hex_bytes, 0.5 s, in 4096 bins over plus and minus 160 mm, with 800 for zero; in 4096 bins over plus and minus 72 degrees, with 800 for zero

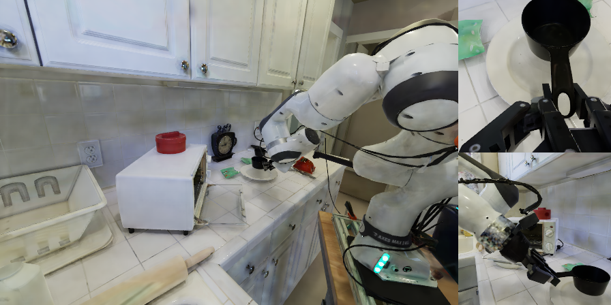R 216 361 859, -23 67 71, 95 0 31, 27. Camera 447, 1 32 95, 100 -5 0

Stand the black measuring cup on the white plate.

7447FF8A78138027F8FF1
